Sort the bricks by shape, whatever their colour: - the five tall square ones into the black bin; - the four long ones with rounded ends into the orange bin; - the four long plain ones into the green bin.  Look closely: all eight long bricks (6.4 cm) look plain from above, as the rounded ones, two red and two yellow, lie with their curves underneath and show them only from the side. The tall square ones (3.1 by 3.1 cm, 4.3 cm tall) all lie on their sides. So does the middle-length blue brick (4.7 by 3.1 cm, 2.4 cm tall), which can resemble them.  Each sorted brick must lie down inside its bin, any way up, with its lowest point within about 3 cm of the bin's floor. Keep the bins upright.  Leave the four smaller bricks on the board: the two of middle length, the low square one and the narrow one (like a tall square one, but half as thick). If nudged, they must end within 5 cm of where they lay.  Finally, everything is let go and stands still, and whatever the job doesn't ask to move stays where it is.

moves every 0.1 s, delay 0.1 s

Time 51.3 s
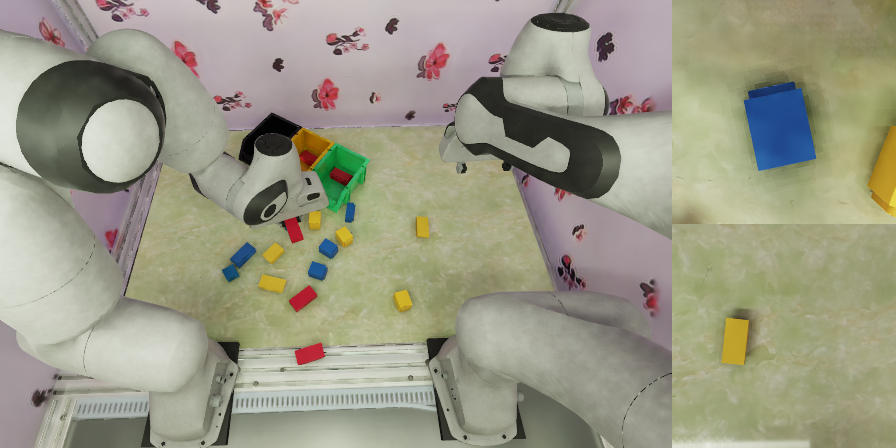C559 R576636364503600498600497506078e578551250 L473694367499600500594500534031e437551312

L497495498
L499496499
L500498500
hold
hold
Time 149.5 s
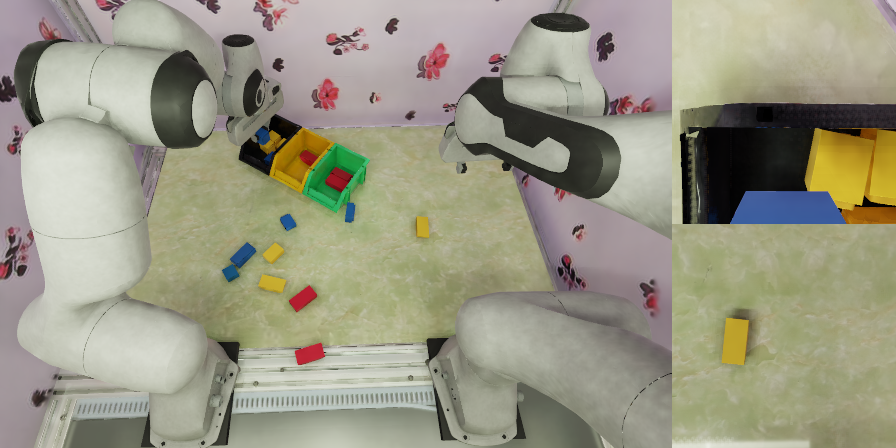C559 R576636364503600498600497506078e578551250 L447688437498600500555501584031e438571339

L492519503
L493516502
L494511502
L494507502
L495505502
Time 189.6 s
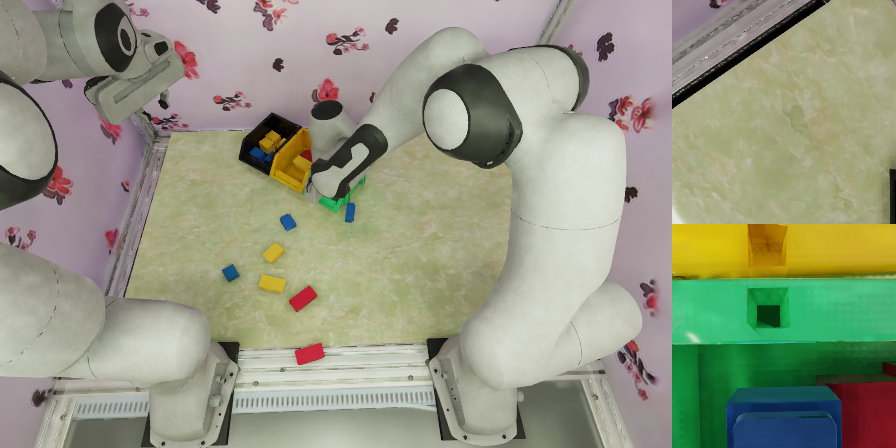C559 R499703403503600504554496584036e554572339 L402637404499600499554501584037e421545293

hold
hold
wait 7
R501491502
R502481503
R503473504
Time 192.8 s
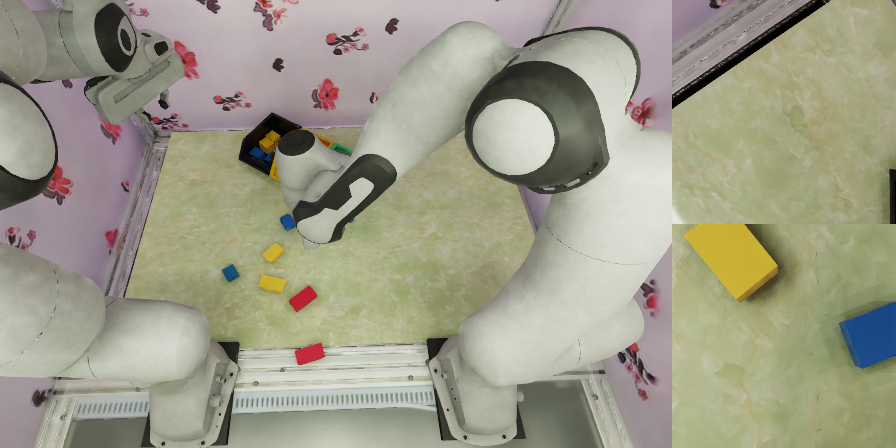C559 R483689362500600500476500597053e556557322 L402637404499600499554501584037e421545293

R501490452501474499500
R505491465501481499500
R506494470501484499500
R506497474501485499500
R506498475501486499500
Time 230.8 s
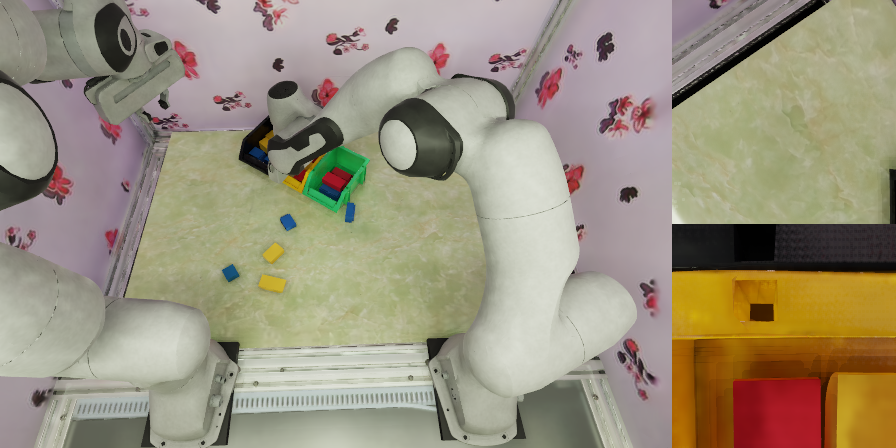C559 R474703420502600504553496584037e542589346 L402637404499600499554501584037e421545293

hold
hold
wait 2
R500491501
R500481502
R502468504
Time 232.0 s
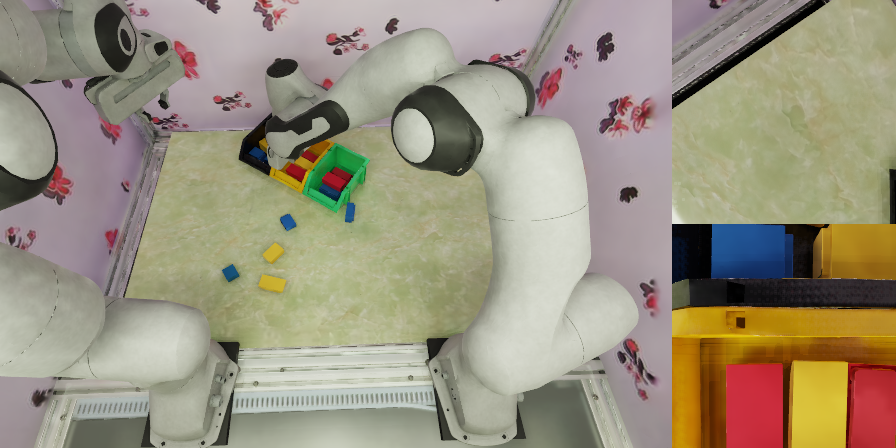C559 R475689422503600505552494585037e546582343 L402637404499600499554501584037e421545293

R501492475497499501519
R500492467497498501519
R499493459498497501510
R499494454498497502500
R500496451498497502500
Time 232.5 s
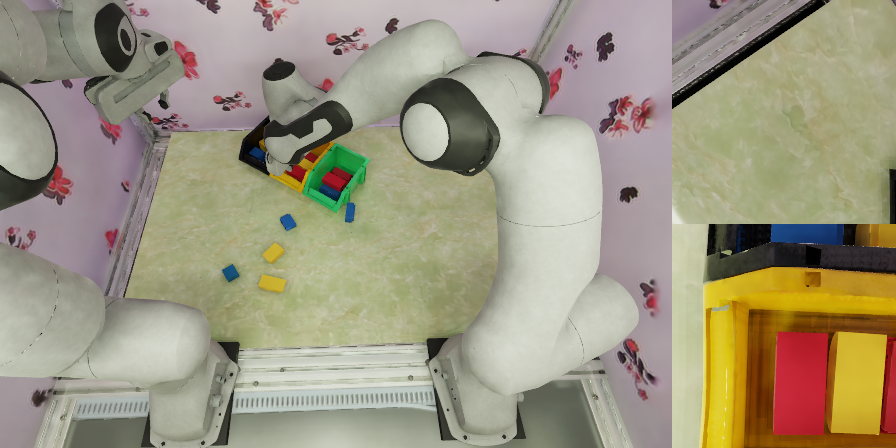C559 R475686411503600504547495588055e547575339 L402637404499600499554501584037e421545293

R501497450498497501500
R500497451499498501500
R500497451499498501500
R499497452499498501500
R498497452499499501500
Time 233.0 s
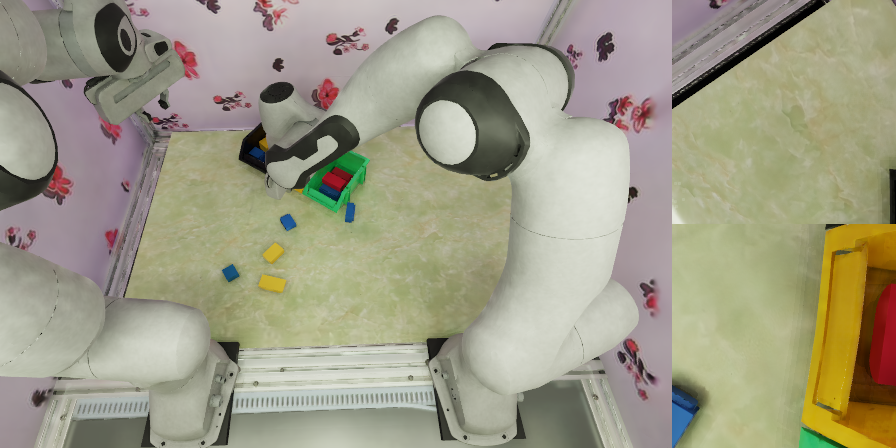C559 R475687394502600502540497591055e549568333 L402637404499600499554501584037e421545293

R497496453500499501500
R496496453500499501500
R496495453500499501500
R496495453500499501500
R496495453500499502500
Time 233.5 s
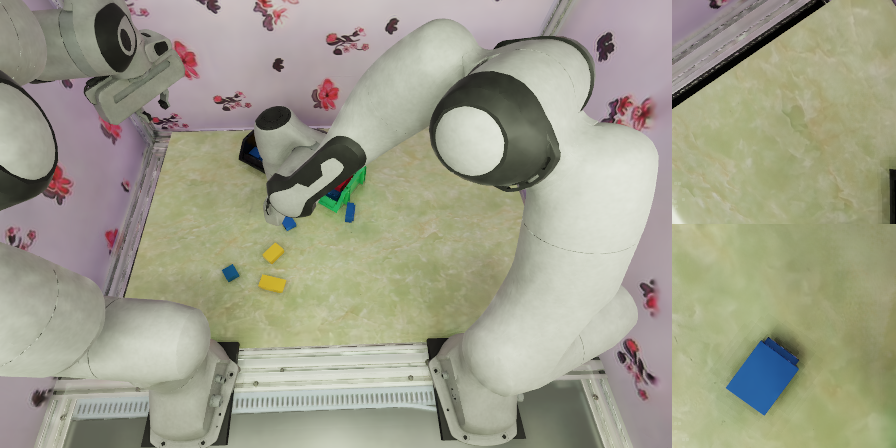C559 R474687376502600501534498594055e550562326 L402637404499600499554501584037e421545293

R496495454500499502500
R496495454500499502500
R495495454499499501500
R495494454499500501500
R494494455499500501500
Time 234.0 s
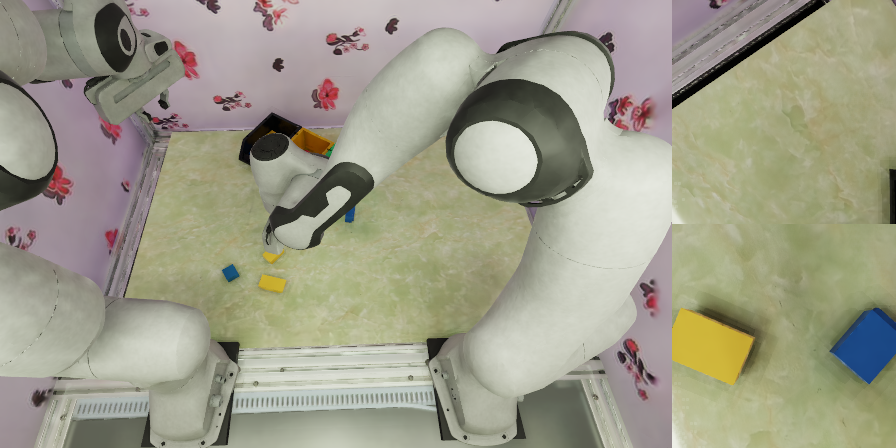C559 R474687356502600501525499597055e550558319 L402637404499600499554501584037e421545293

R494494468
R494496472500502502500
R494498475500502502500
R493499477500503502500
R493503480499503502500
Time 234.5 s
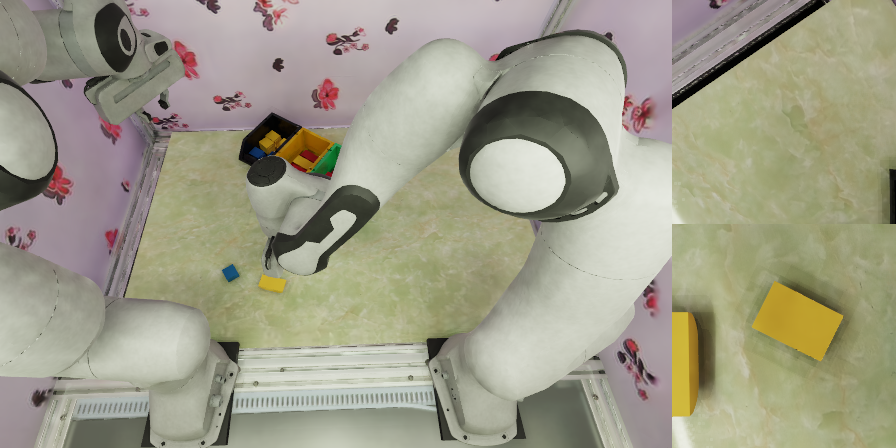C559 R474688344502600500521499598055e550556314 L402637404499600499554501584037e421545293

R492504484500503502500
R492504489500503502500
R492505493500503502500
R491506497500503501500
R491508499500503501500
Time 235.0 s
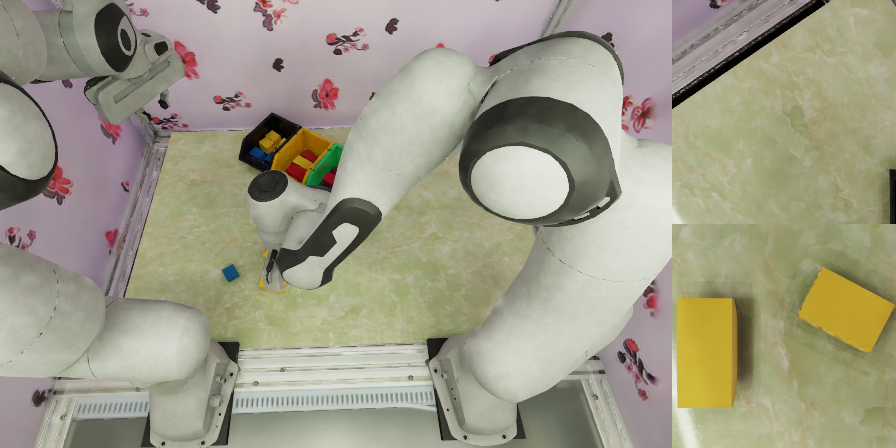C559 R475690339501600500520500598055e549555313 L402637404499600499554501584037e421545293

R491510500501503501500
R490512501501503501500
R490512501500503501500
R489511502500503501500
R489509503500503501500
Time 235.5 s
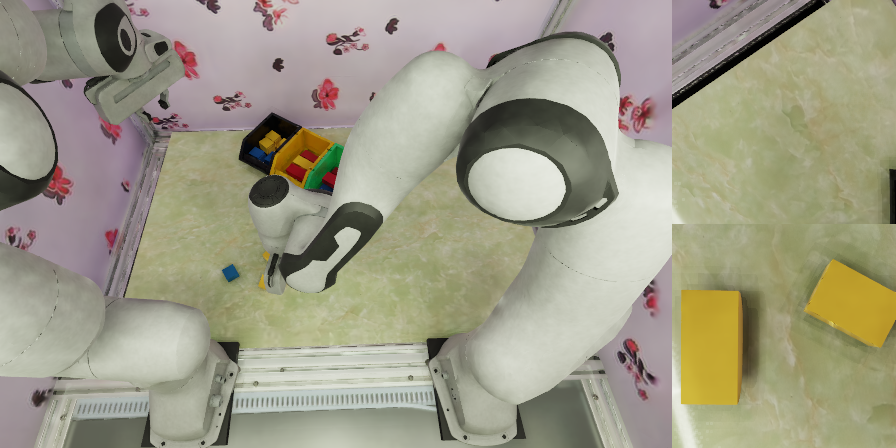C559 R475691338501600500520499598055e549556313 L402637404499600499554501584037e421545293

R489508503500503501500
R489507503500503502500
R488507503500503502500
R489507503499503501500
R491505503
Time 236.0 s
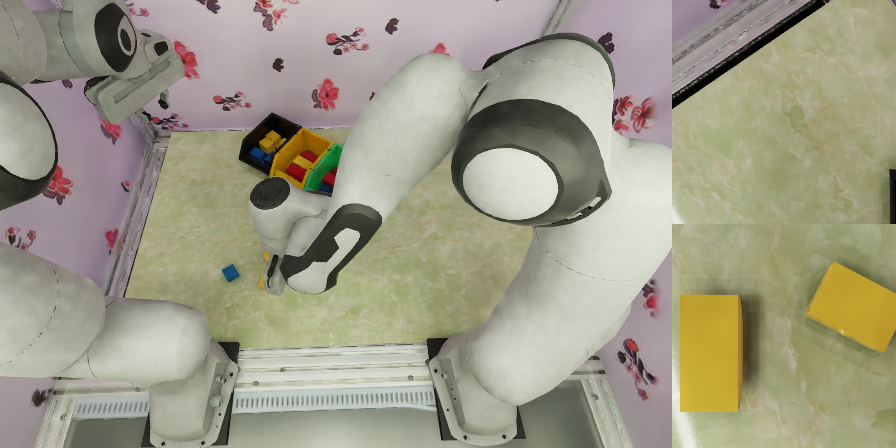C559 R474692338500600500521500598055e547557314 L402637404499600499554501584037e421545293

R492503504
R495501503
R498499502
hold
R502498499
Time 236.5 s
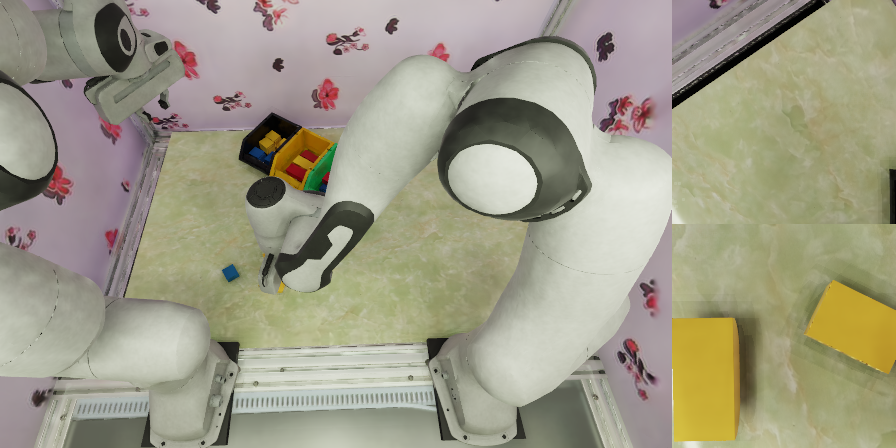C559 R472694339499600499523501597055e546558316 L402637404499600499554501584037e421545293

R503498499
R503498499
R502498499
R502497499
R501497499
R501497499
R501497499
R501497499
R501497499
R501497499
R501497500
R501498500
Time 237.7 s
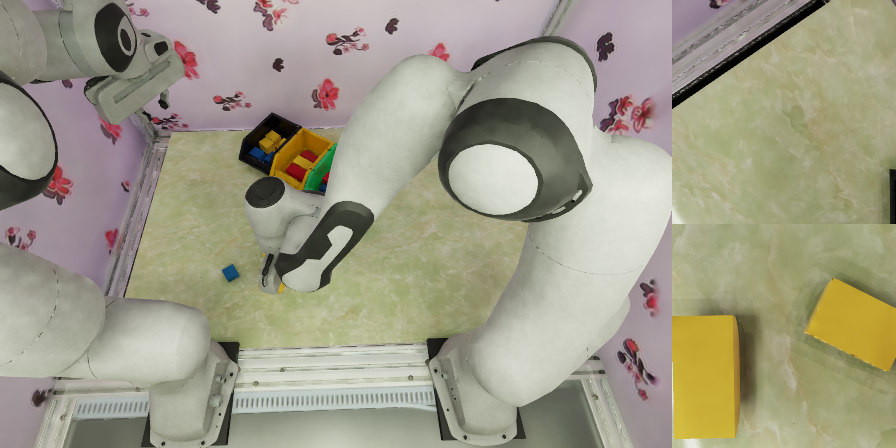C559 R472693339500600500522500597055e546558315 L402637404499600499554501584037e421545293

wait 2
R502501499
R502501499
R496504494
R489507488
R482512483
R476518479
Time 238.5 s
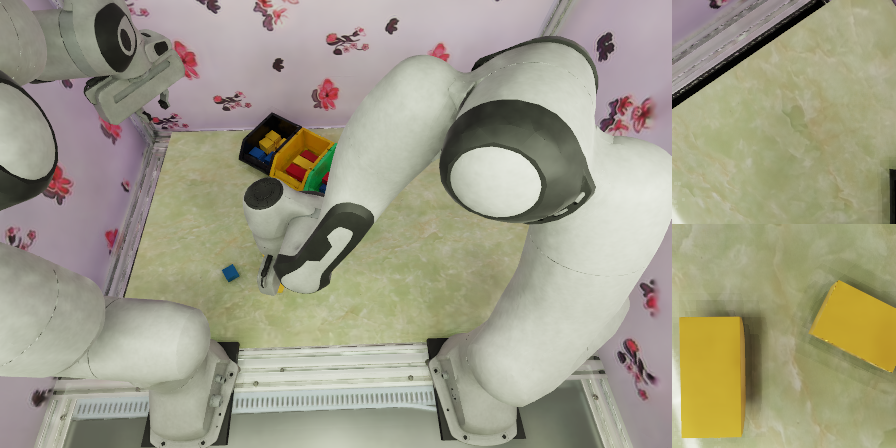C559 R471693337500600500522500597055e545558315 L402637404499600499554501584037e421545293

R475525483
R476531489
R479536496
R482539501
R486533504
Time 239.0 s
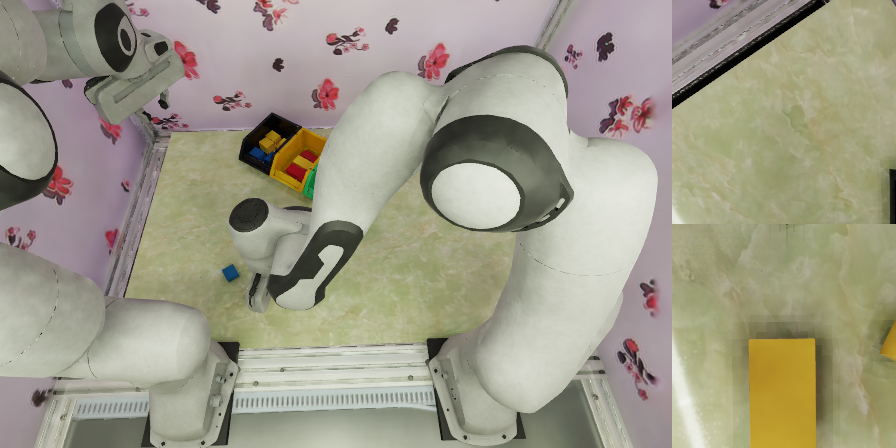C559 R466697330501600500522500597055e540560314 L402637404499600499554501584037e421545293

R488526506
R489518506
R490514506
R490512505
R491512505
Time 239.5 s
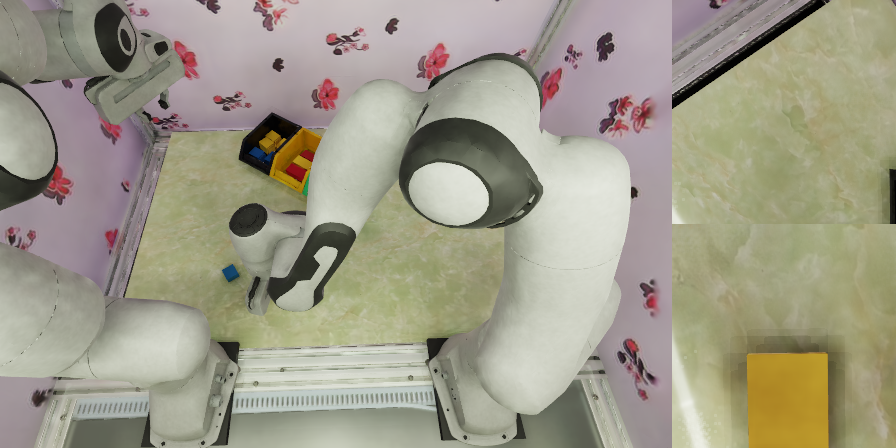C559 R465702330501600499523501597055e537564317 L402637404499600499554501584037e421545293

R492519503
R494523502
R496523501
R498519500
R498512501
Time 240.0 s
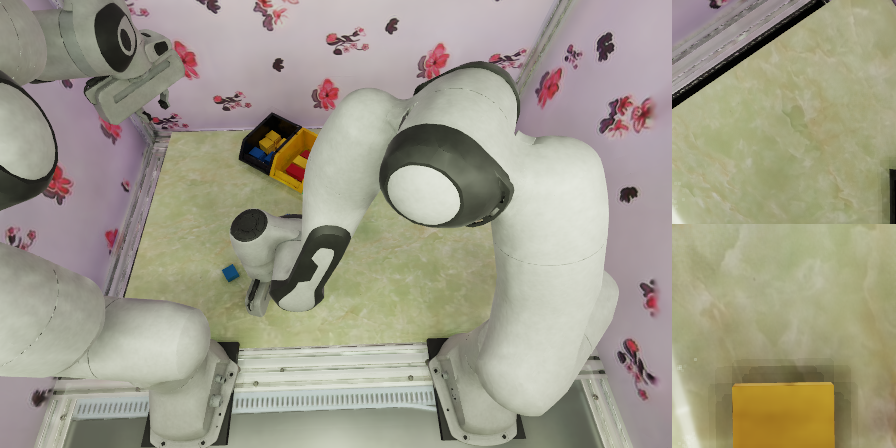C559 R463708330500600500522500597055e533568319 L402637404499600499554501584037e421545293

R498505501
R498500501501500500460
R498498501501500500460
R499498501501500500472
R500498501501500500482
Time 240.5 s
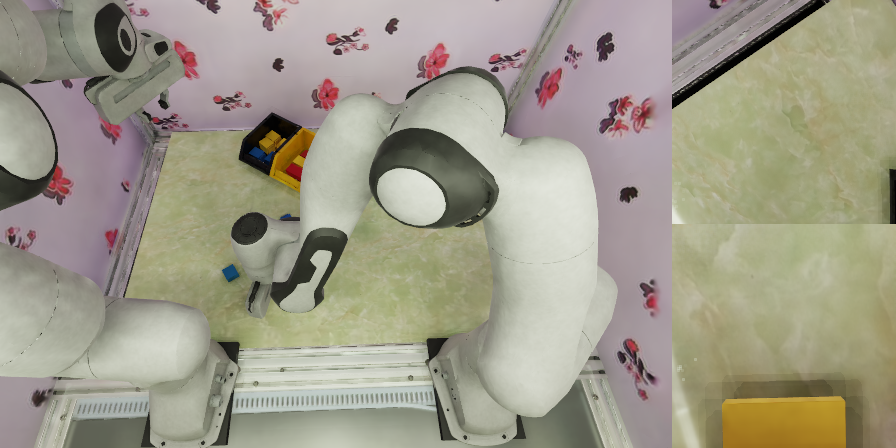C559 R463710330500600499523501597031e531570320 L402637404499600499554501584037e421545293

R501499501501500500482
R501499501500500500482
R501492500
R500485500
R501472501
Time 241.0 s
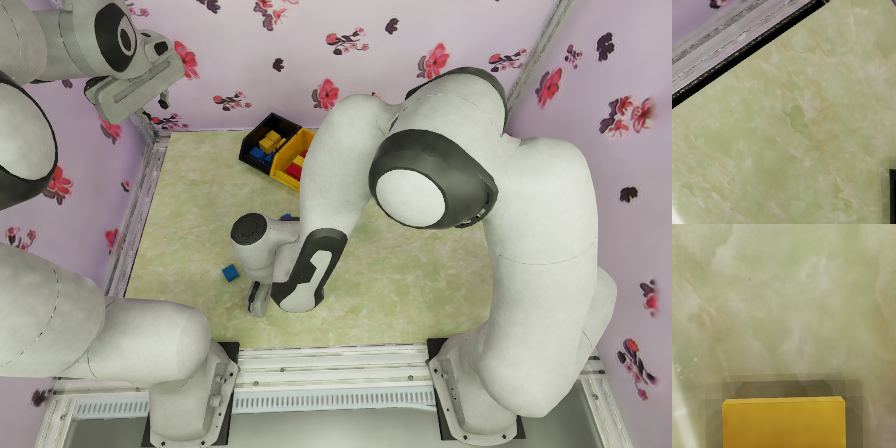C559 R463710331500600500523500597031e532569320 L402637404499600499554501584037e421545293

R502460501
R505449507
R509444512
R513457509
R515472504
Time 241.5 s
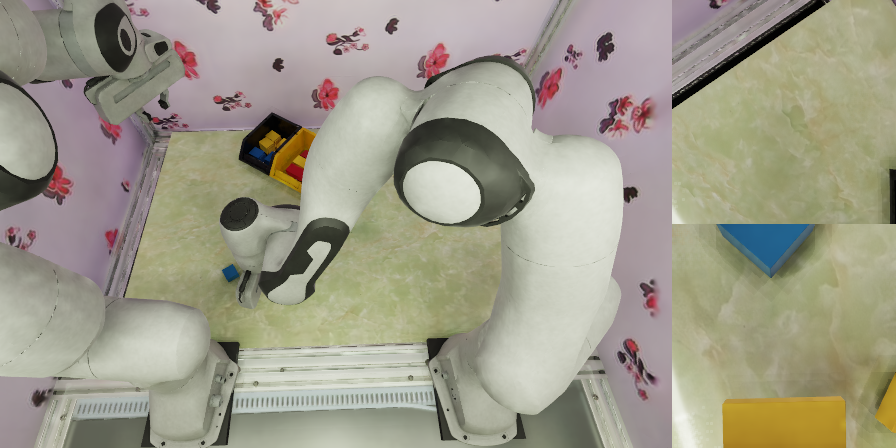C559 R460698334499600502523499597031e537564318 L402637404499600499554501584037e421545293

R516487497
R515495492497499499490
R513497492497499499490
R511495493497499499490
R509494496
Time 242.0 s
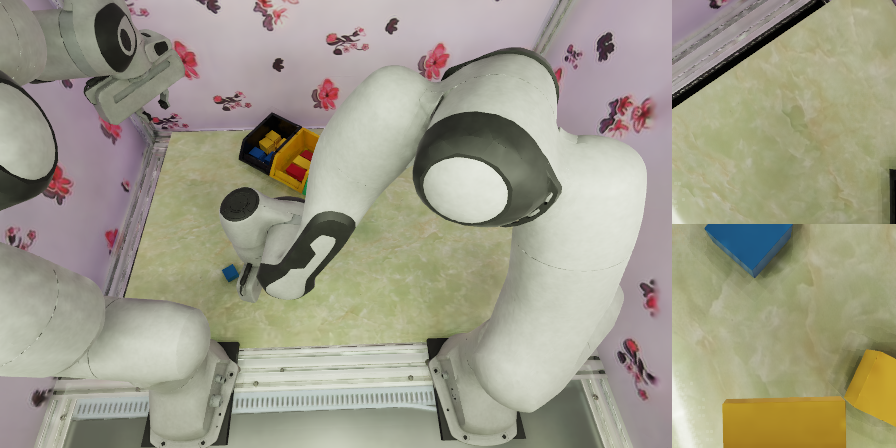C559 R462695335500600501523499597031e540561316 L402637404499600499554501584037e421545293

R507494499
R505495500
R502497500
hold
hold
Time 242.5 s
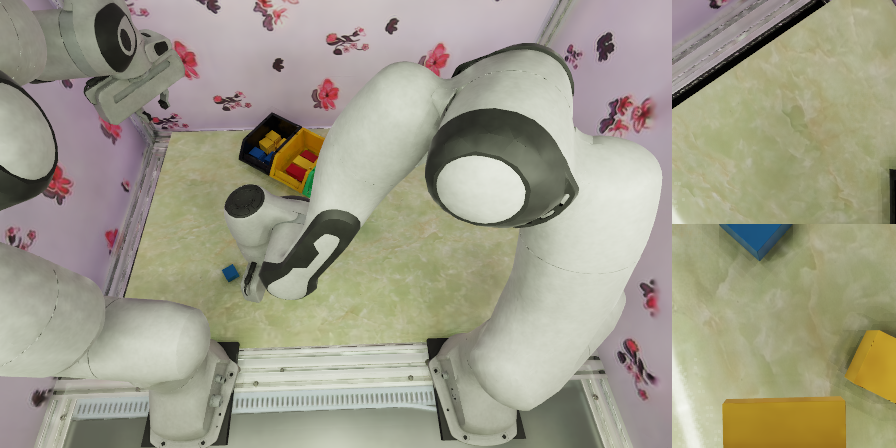C559 R464693334500600500523500597031e542560315 L402637404499600499554501584037e421545293

R498502500
R498502500
R498502500
R498502500
R498502500
R498502500
R498502500
R498502500
R498502500
R498502500
R498502500
R498502500
R498502500
R500500510500501500490
R501499519500502500490
R503496533500503500490
R505495543500504500490
R507494549499504500490
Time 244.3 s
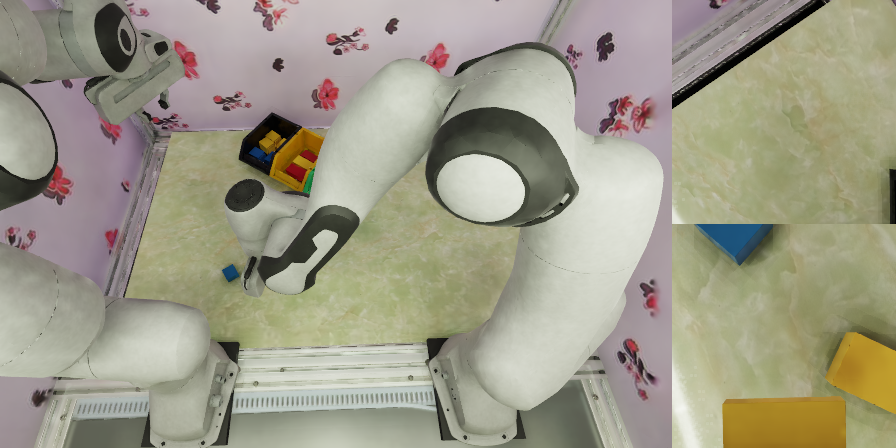C559 R464691340500600501525499597031e543560316 L402637404499600499554501584037e421545293

R507494551499504500490
R507495550499504501490
R506495549499504501490
R506495547499505500490
R505495547499505500490
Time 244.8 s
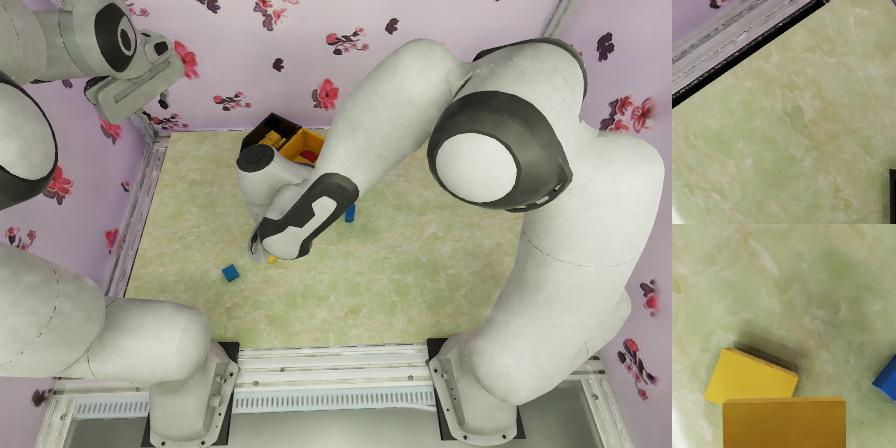C559 R467689357500600500530500595031e546560320 L402637404499600499554501584037e421545293

R505495548500505500490
R505495549500505501490
R506495549499505501490
R506496549499505501490
R506496550499505500490
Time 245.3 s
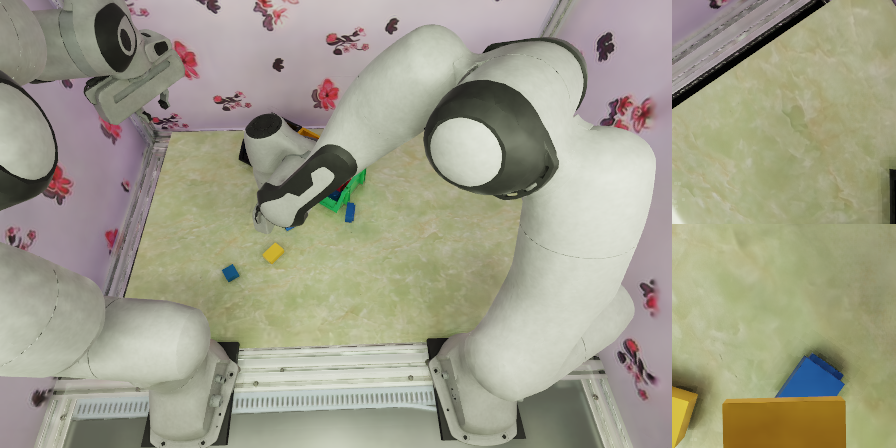C559 R470686375500600500538500593031e547563325 L402637404499600499554501584037e421545293

R506496550500505500490
R505496550500505500490
R505496550499505501490
R506496550499505501490
R506496551499505501490
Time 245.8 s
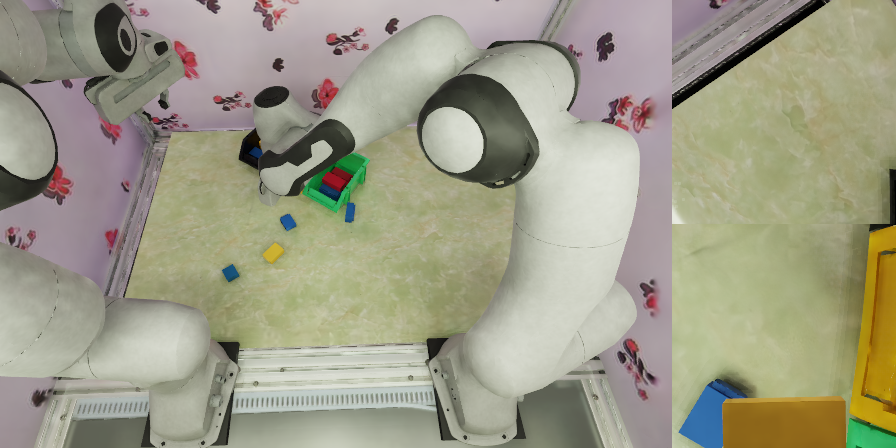C559 R472684390501600500543499590031e548566330 L402637404499600499554501584037e421545293

R506496552500505501490
R506497552500505501490
R506499552500504501490
R506501552500504500490
R506506551499504500490
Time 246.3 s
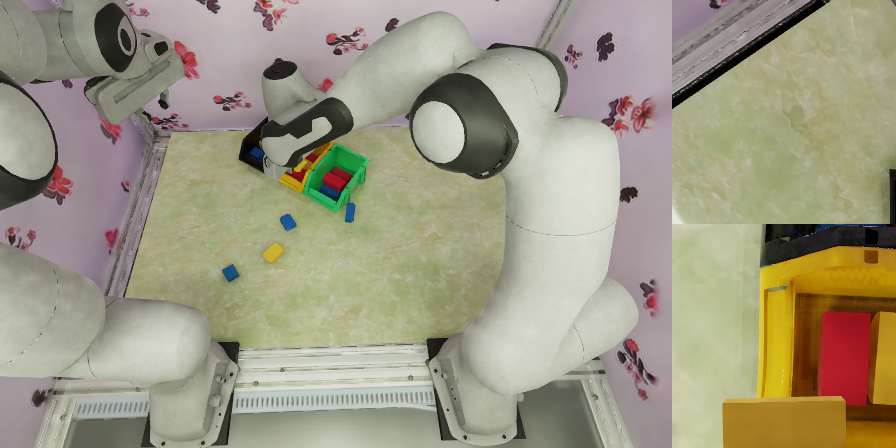C559 R475683408500600500549499587031e548572336 L402637404499600499554501584037e421545293

R505510549499504501490
R503514540500503501490
R502517532500503501490
R501521522
R501523515
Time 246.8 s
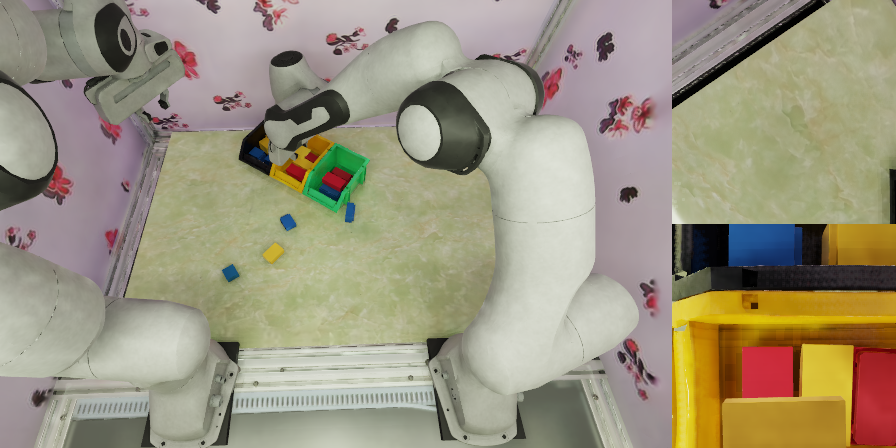C559 R476688421500600499553500585031e547581343 L402637404499600499554501584037e421545293

R501524511
R501522509
R500519509
R500515509503500500490
R500511510503500500490
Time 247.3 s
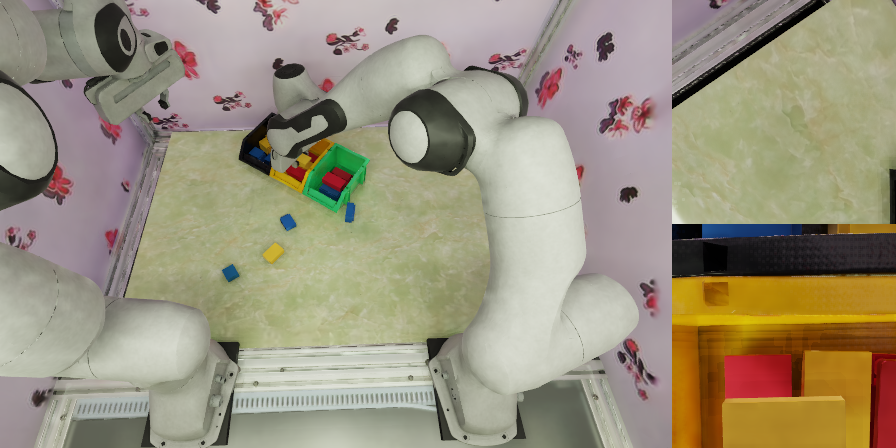C559 R476697421500600497554503584031e545586346 L402637404499600499554501584037e421545293

R499509510504500500490
R499507510504500500490
R500506509504500500490
R500507509504500500490
R500507509504500500490
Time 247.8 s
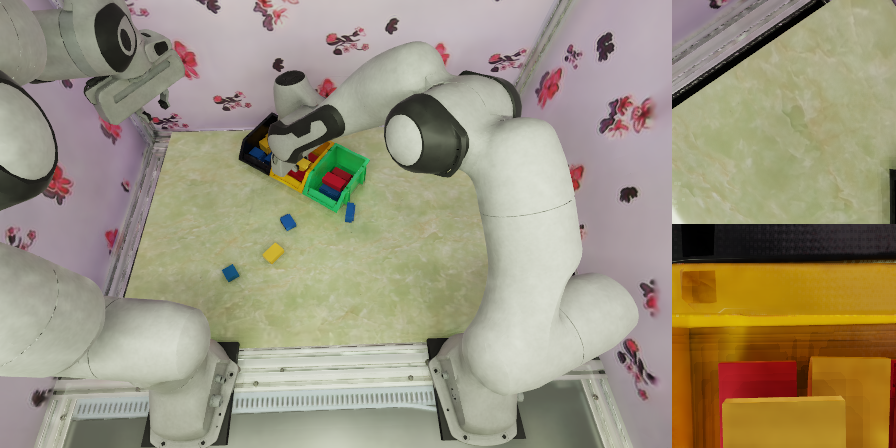C559 R476701421500600497554503584031e544589347 L402637404499600499554501584037e421545293

R501505509504500500490
R501502510504500500490
R501500510504500500490
R501499510504500499490
R501498510504500499490
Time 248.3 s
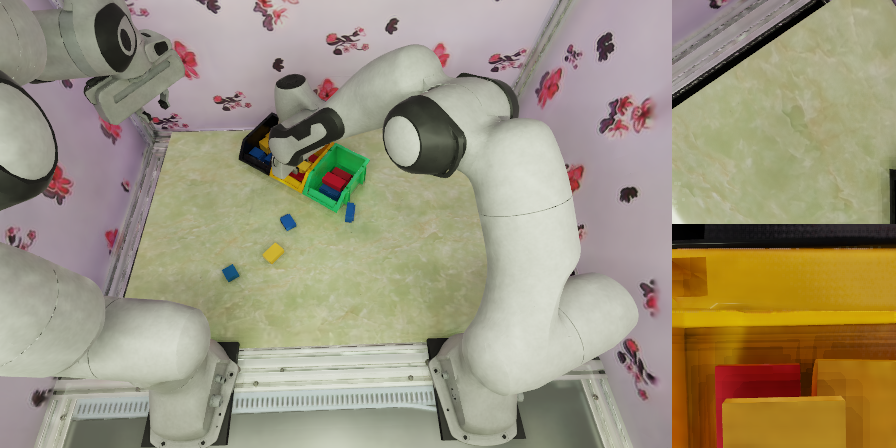C559 R476702421499600497554503584031e544590348 L402637404499600499554501584037e421545293

R501498510504500499490
R501499508503500499514
R501500506502500499511
R500501503502500499510
hold
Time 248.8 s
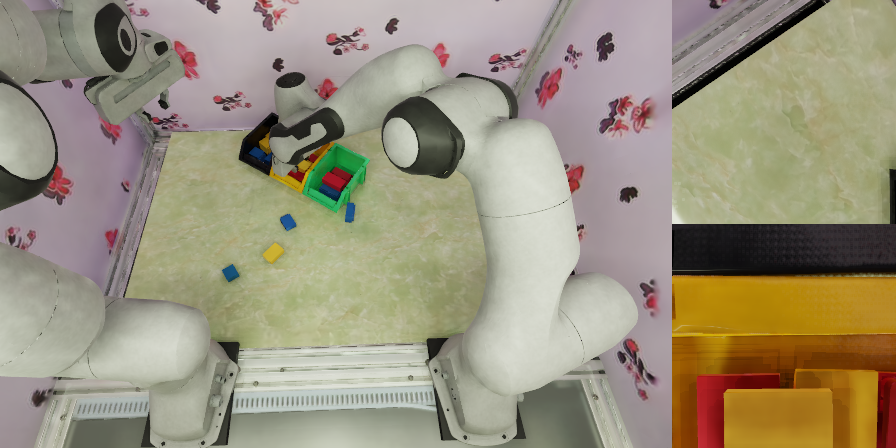C559 R476702423500600499553501585043e544590348 L402637404499600499554501584037e421545293

hold
hold
hold
hold
hold
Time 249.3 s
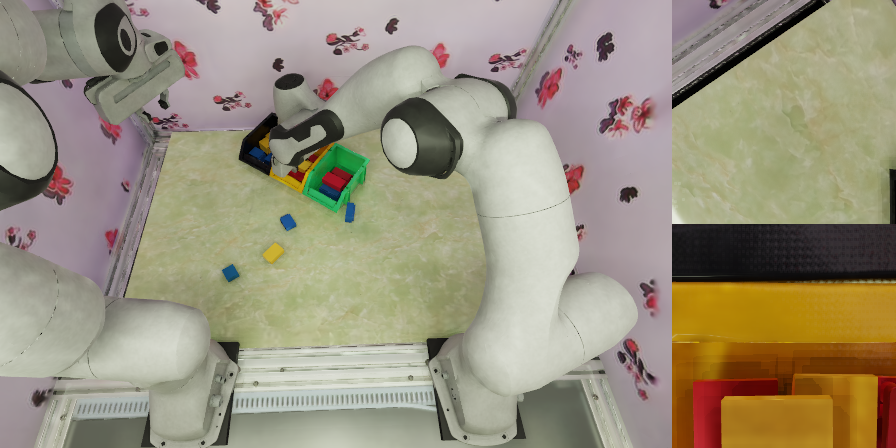C559 R476702423500600500554500584041e544590347 L402637404499600499554501584037e421545293

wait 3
R501491500
R501483501
R503470501499502500500
R505459500499505500500
R507450495498512500500
R508445490497518500500
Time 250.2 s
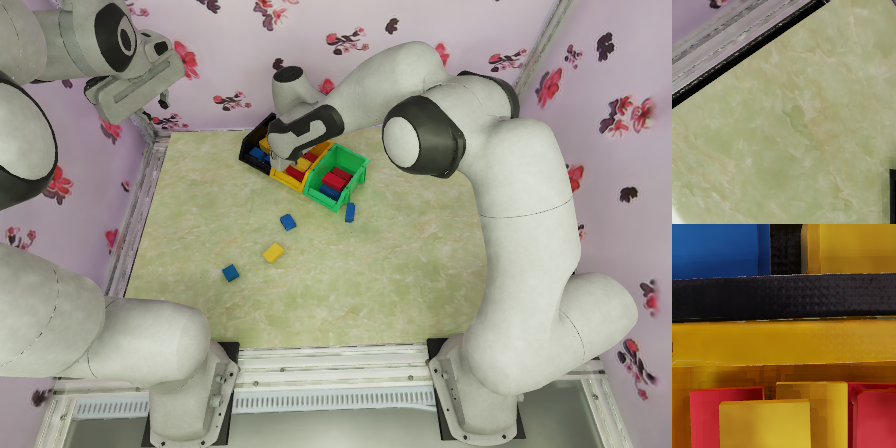C559 R475696426500600502556498583041e544588346 L402637404499600499554501584037e421545293

R508447483497522501537
R508451478496524501537
R509455474496525501523
R509458472496525501500
R510459473496525501500
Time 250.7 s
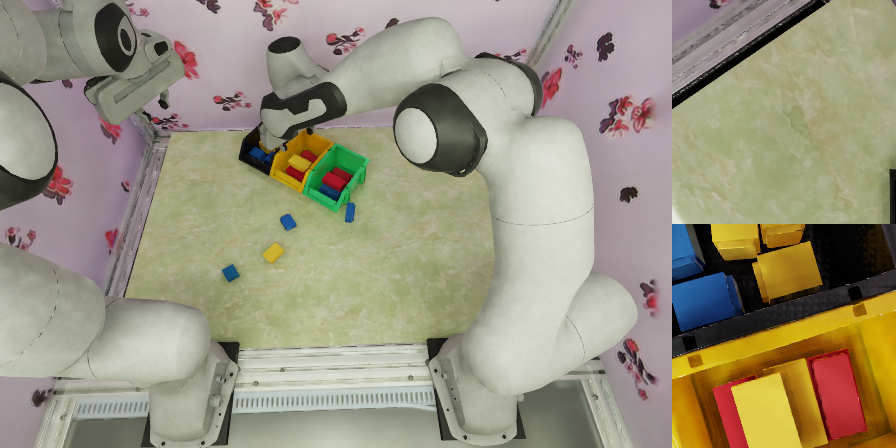C559 R475679425500600503577498563079e546579341 L402637404499600499554501584037e421545293

R510459473496525501500
R510459473496525501500
R510459474496525501500
R510458473496525501500
R510457473496525501500
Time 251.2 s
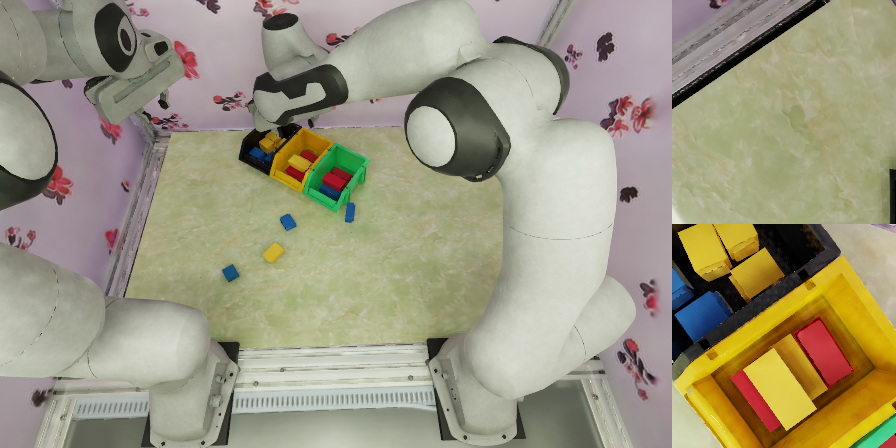C559 R476665421500600504594498535077e547570334 L402637404499600499554501584037e421545293

R509455472496525501500
R509452471496525501500
R509465474496518501500
R508479478496510501500
R508493482495505502500
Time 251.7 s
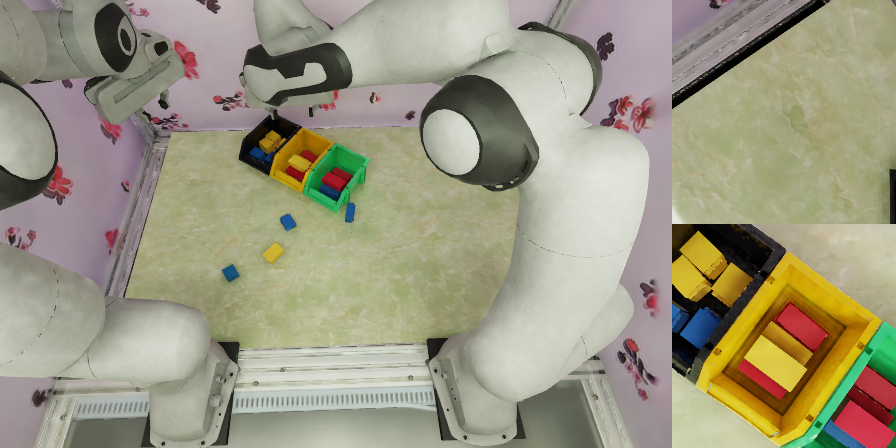C559 R476648417501600504600498506077e549563327 L402637404499600499554501584037e421545293

R507500484495502502500
R507502485495502501500
R506500486496501501500
R505498487497500501500
R504496490
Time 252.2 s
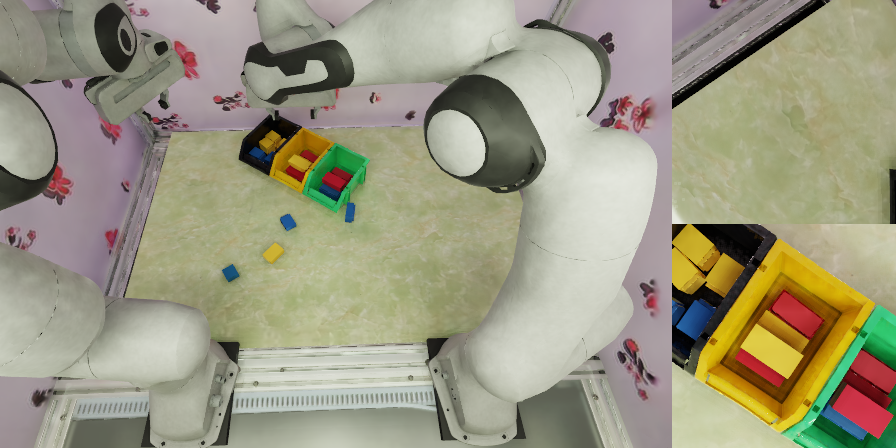C559 R478649414501600501600499504077e550562326 L402637404499600499554501584037e421545293

R503496494
R502497497
hold
R499501502
R499502502
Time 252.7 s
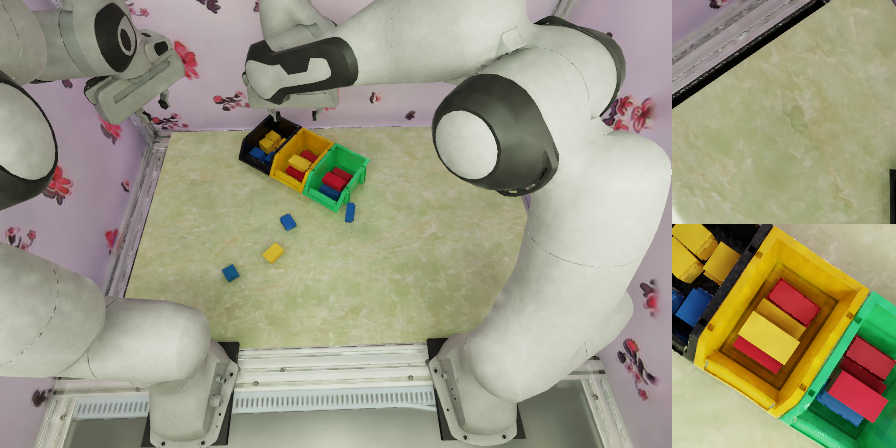C559 R479648412500600500600500504077e551560324 L402637404499600499554501584037e421545293

R498502502
R498502502
R498502502
R498502502
R498502502
R498502502
R498502502
R498502502
R498502502
R498501502
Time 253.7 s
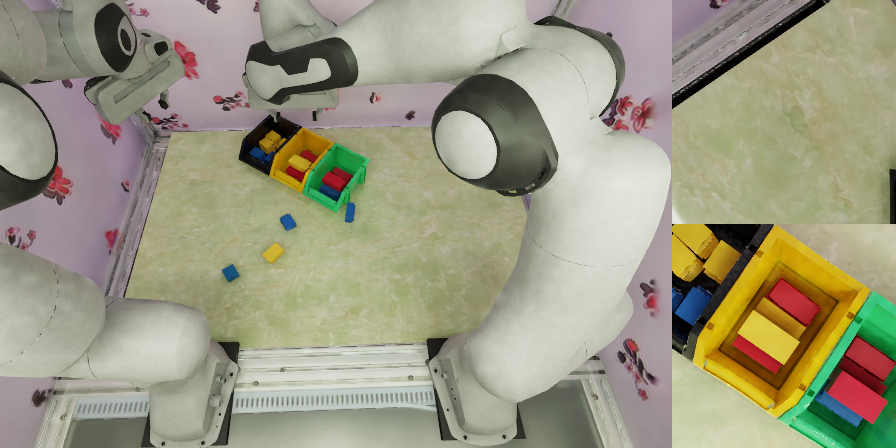C559 R479648412500600500600500505077e551560324 L402637404499600499554501584037e421545293

R498500503
R498499503
R498499503
R498499502
hold
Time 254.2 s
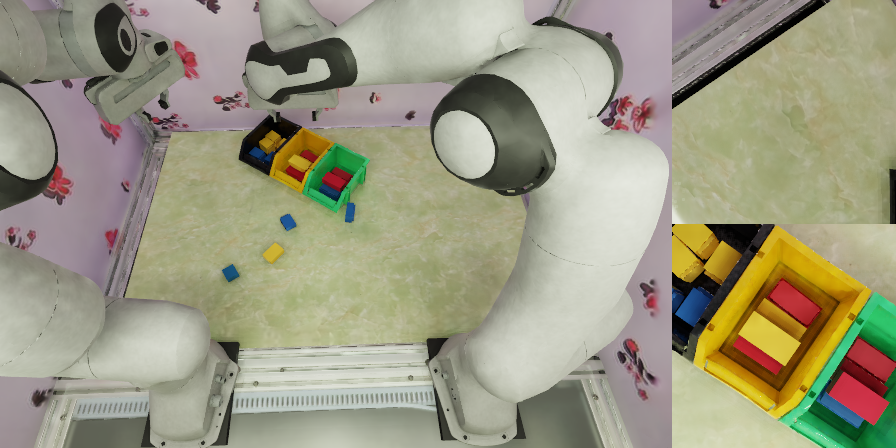C559 R478648412500600500600500504077e551561324 L402637404499600499554501584037e421545293

hold
hold
hold
hold
hold
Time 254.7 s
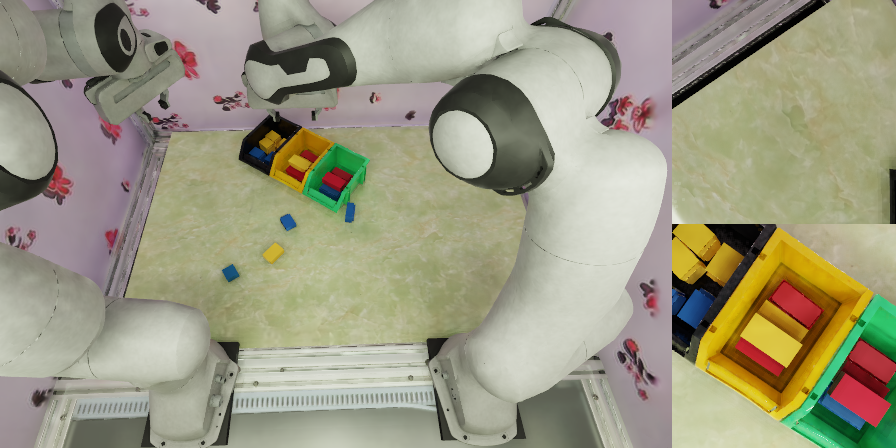C559 R478648413500600500600500504077e551561324 L402637404499600499554501584037e421545293

hold
hold
hold
hold
hold
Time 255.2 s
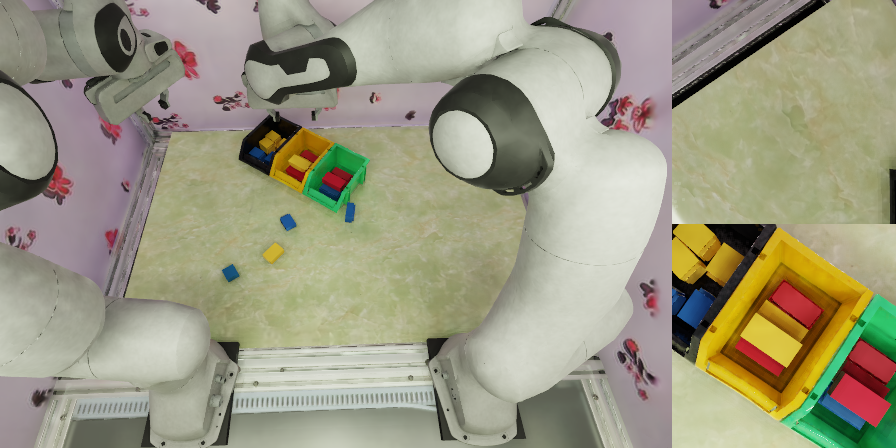C559 R478648413500600500600500505077e551561324 L402637404499600499554501584037e421545293

hold
hold
hold
hold
hold
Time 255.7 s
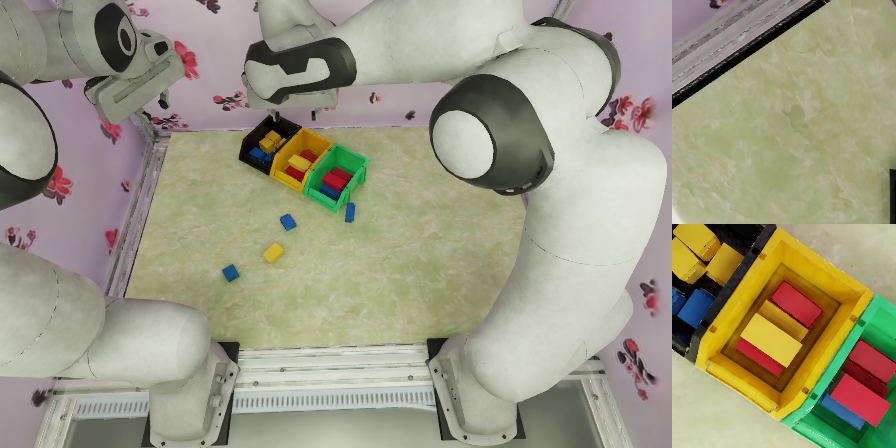C559 R478648413500600500600500505077e551561324 L402637404499600499554501584037e421545293

done
